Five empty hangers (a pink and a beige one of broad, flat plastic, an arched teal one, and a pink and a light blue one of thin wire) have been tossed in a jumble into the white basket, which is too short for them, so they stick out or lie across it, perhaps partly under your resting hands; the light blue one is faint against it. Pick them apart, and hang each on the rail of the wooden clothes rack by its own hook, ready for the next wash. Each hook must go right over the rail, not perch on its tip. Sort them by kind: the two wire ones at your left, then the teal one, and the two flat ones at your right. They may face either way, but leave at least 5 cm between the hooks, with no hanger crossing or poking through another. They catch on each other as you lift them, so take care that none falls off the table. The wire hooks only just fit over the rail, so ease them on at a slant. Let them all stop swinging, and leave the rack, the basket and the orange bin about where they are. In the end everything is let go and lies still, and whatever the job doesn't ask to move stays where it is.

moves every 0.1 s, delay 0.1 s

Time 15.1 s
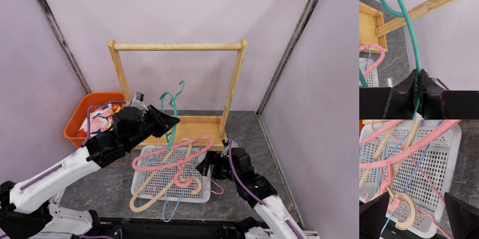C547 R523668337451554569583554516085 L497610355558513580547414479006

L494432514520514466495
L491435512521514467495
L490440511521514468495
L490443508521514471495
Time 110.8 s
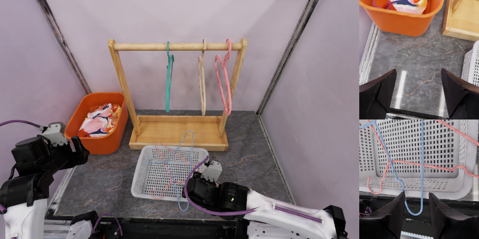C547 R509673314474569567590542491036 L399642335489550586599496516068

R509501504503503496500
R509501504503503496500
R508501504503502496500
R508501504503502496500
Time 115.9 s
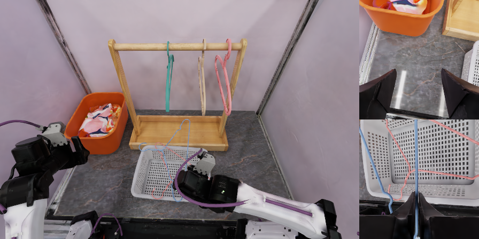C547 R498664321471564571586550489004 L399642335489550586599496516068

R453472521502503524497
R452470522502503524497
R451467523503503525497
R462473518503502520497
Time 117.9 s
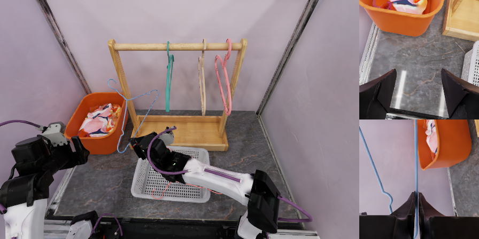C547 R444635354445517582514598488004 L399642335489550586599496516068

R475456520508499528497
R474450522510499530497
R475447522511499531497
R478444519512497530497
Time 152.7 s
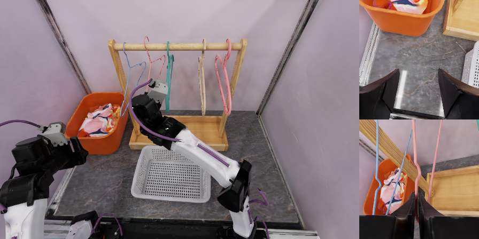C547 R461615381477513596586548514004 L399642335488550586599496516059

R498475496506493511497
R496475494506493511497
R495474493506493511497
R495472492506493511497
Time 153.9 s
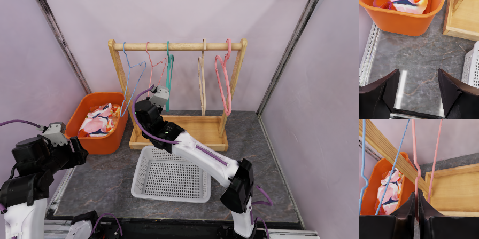C547 R461621383477512597586550514004 L399642335488550586599496516059

R495481491503494506497
R496481491502494505497
R496481490502494505497
R496481491502494505497
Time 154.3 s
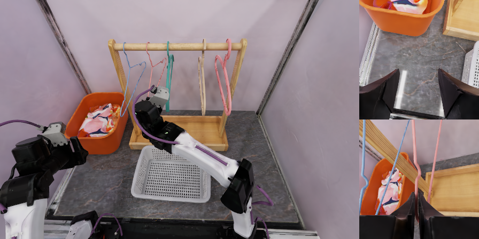C547 R460621383477512596585550514004 L399642335488550586599496516059

R497482492502495505497
R498485494502497504497
R497491497502498503497
R497497500
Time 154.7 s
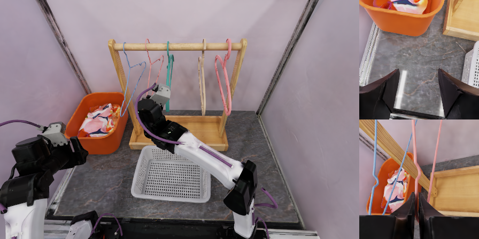C547 R461616381473510596583552518004 L399642335488550586599496516059

R497500501
R498500501
R498499501
R499500501
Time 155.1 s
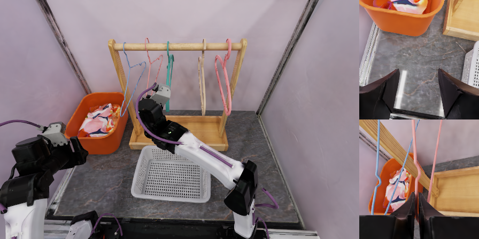C547 R460616381472509596582553519004 L399642335488550586599496516059

hold
R499502501
R499502501
R499503501
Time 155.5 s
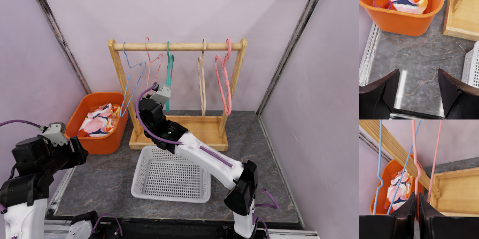C547 R460615381472508596582554520004 L399642335488550586599496516059

R500503501
R500502501
R500503501
R499503500
R500502501
R500502500
R500502501
R499501504
R498499506500499499497
R497500509
R497500511
R497504510
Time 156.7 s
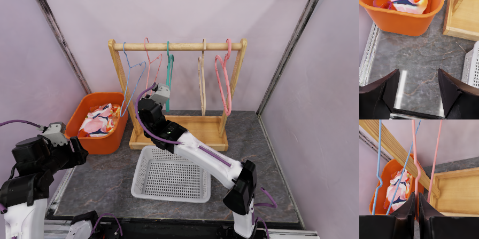C547 R459616382472508596582553520004 L399642335488550586599496516059

R499508511499499499497
R502503509500499500497
R504499507501500501497
R505496504502499502497
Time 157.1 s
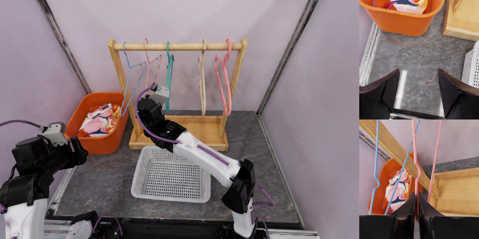C547 R459617383472509595583553520004 L399642335488550586599496516059

R506494502502499503497
R506495502501499503497
R508492501501500504497
R509488499500500505497
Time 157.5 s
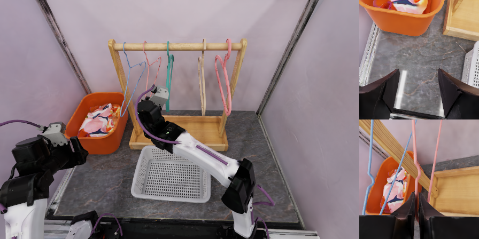C547 R458620383471510595583552520004 L399642335488550586599496516059

R509489496498499505497
R510485495498499505497
R510482493498499505497
R510482493498499504497
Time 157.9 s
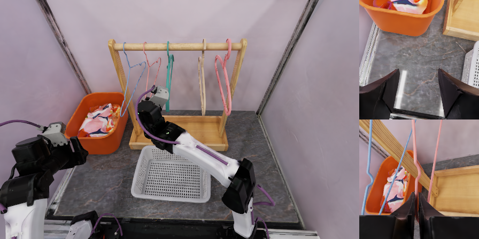C547 R458621383471511595583552520004 L399642335488550586599496516059

R509482493498499504497
R508482492497499504497
R508481491497498504497
R507482491497498504497
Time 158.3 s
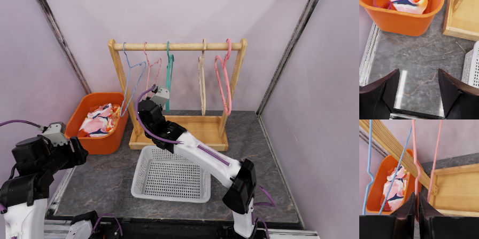C547 R459620382471513595583552519004 L399642335488550586599496516059

R507483491497498504497
R506484491497498504497
R506485491497498504497
R506487492497498503497
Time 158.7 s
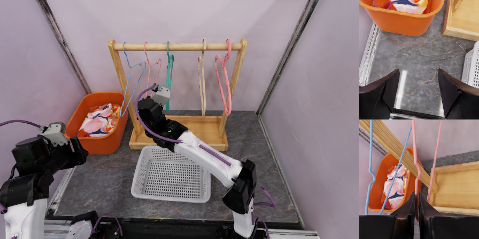C547 R459619381470514594583553518004 L399642335488550586599496516059

R506489493497499503497
R507490495497499502497
R507491496
R506492496
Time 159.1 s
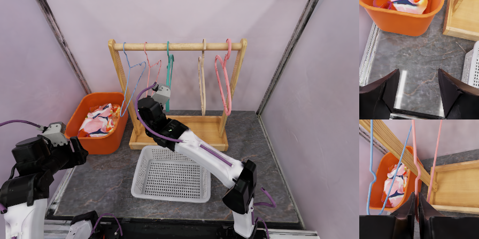C547 R460619380470516594583553518004 L399642335488550586599496516059

R505492496
R505492496
R505492496
R505492496
R505492496
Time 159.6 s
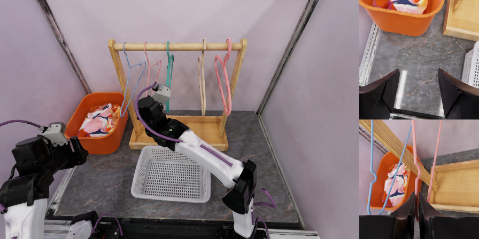C547 R460619380469516594583553518004 L399642335488550586599496516059

R505493497
R504494498
R503495500
R502496502
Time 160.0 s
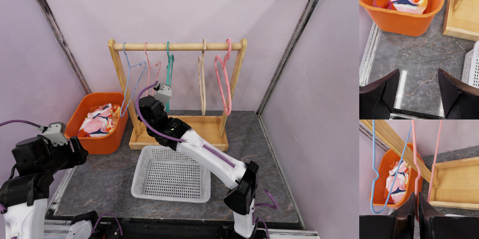C547 R460618378468518593582554518004 L399642335488550586599496516059

R501496502
R501497502
R501497502
R500497502
R500497501
R500497501
R500497501
R499497501
R499497501
R499497501
R500498501
R500498501
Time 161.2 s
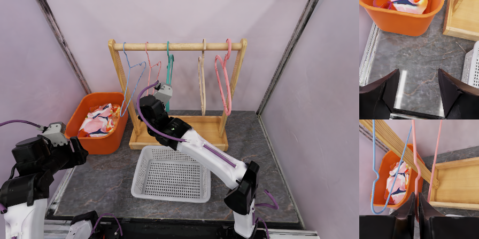C547 R461617379468517593581555518004 L399642335488550586599496516059

R500499500
hold
hold
hold
R500501500500501499540
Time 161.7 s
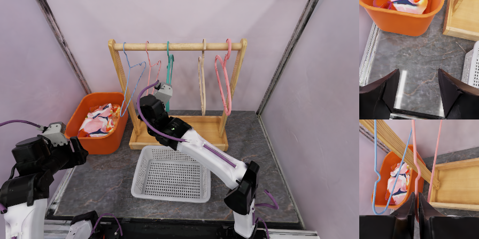C547 R461617379468517593581555518004 L399642335488550586599496516059

R500501500500501499540
R500501500500501499540
R499505500499500498518
R498507499499499498514
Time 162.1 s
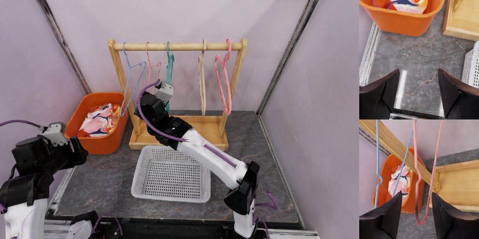C547 R461615379469515594581556517053 L399642335488550586599496516059

R498507499499499498506
R498507499
R498507499
R498507499
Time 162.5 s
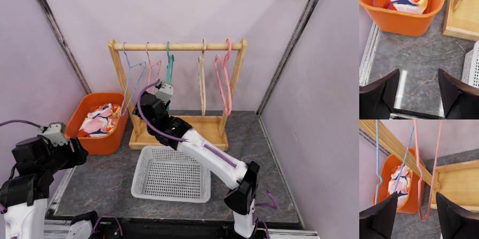C547 R461615379469515594581556517059 L399642335488550586599496516059

R506498493499500498500
R514490487499502498500
R521484483499502498500
R526478479499503499500
R525479470499503499500
R523486463498504498500
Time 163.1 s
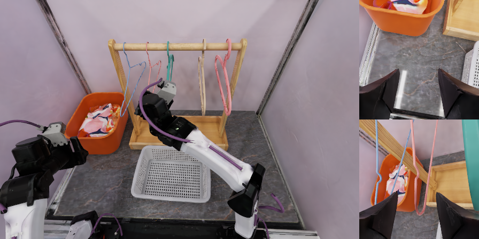C547 R467611375471516594582554516059 L399642335488550586599496516059

R515494455498504498527
R509503455497503498527
R506510461497504498519
R504513469497503498500
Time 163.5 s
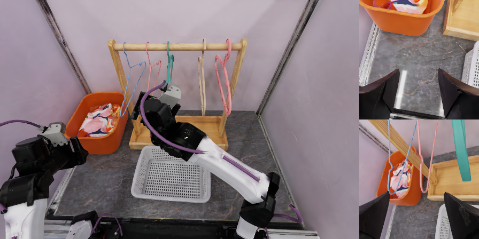C547 R468606361471515594582555517085 L399642335488550586599496516059

R504512476498502498500
R504511480498502499500
R504507483498501499500
R504506487
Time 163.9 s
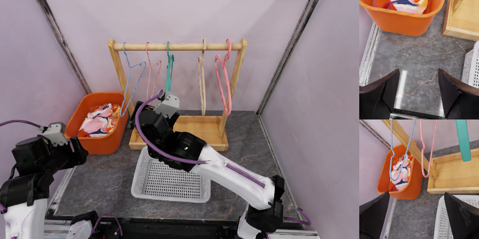C547 R468607354471515594582554517085 L399642335488550586599496516059

R503506489
R503507489498501499500
R502507489498500499500
R502506488
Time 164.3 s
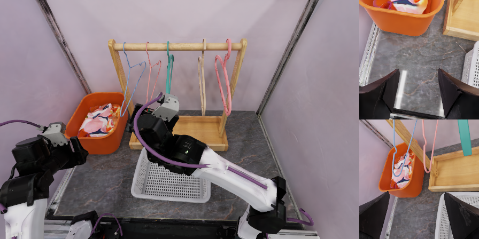C547 R467607351470515594582555517085 L399642335488550586599496516059

R502506489499500499500
R502507492
R503508495
R503507497
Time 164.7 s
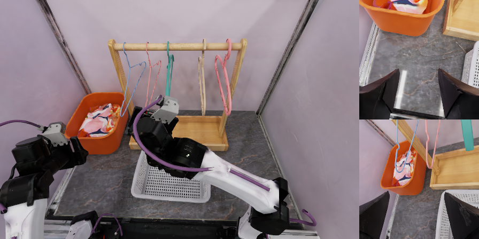C547 R467607348469515594582555518085 L399642335488550586599496516059

R503507498
R503506498
R502505498
R502504498
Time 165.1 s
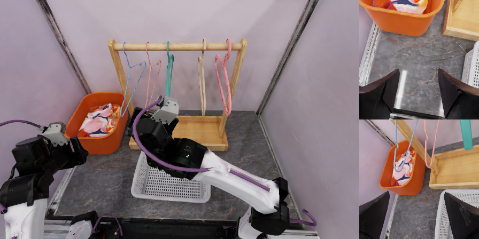C547 R467607348469516594582555518085 L399642335488550586599496516059

R502504499
R501504499
R501503500
hold
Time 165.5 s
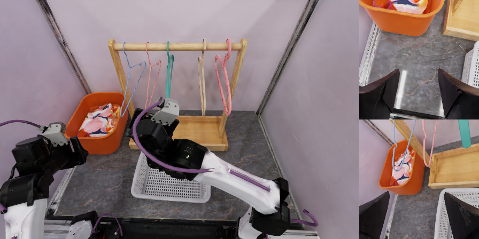C547 R467608348470516594582555517085 L399642335488550586599496516059

hold
hold
hold
hold
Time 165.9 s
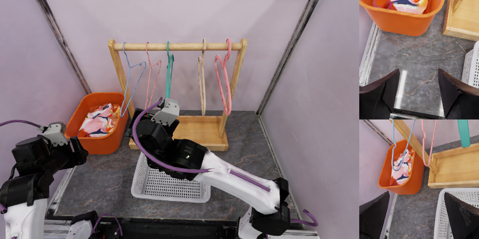C547 R467608348470516594582554517085 L399642335488550586599496516059

hold
hold
hold
hold
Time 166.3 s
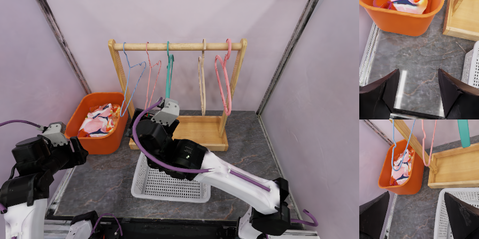C547 R467608348470516594582554517085 L399642335488550586599496516059

hold
hold
hold
hold
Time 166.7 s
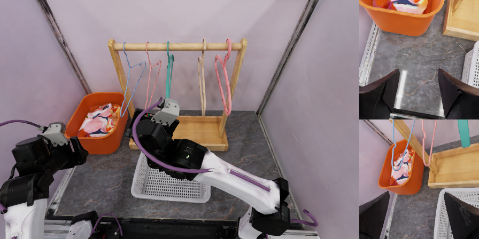C547 R467608348470516594582554517085 L399642335488550586599496516059

hold
hold
hold
hold
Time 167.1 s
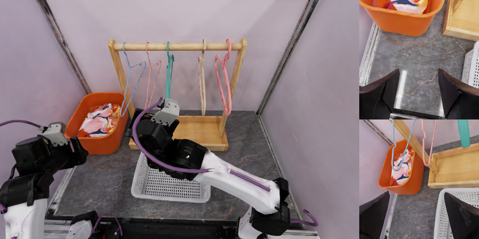C547 R467608348470516594582554517085 L399642335488550586599496516059

done
